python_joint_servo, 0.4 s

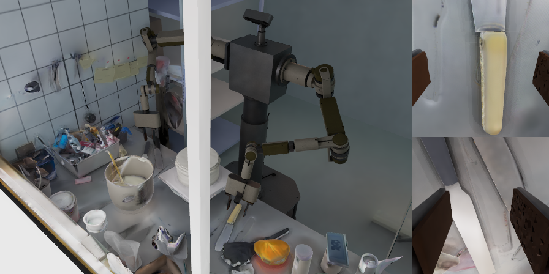R joints -21 28 -105 -101 -66 19, 451 -406 111, 7 14 -99, -44 89 10, 43. L joints 23 51 -93 -62 68 -75, 539 303 82, 20 -4 -98, 27 -96 10, 77. Camera 1584 1051 1366, -61 -55 -56, -67 74 0
right.servo_j([-0.365, 0.492, -1.836, -1.768, -1.160, 0.323])
right.gripper.move(0.043)
left.servo_j([0.404, 0.882, -1.619, -1.089, 1.184, -1.305])
left.gripper.move(0.077)

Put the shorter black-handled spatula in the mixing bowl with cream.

right.servo_j([-0.494, 0.324, -2.001, -1.905, -1.188, -0.002])
left.gripper.move(0.075)
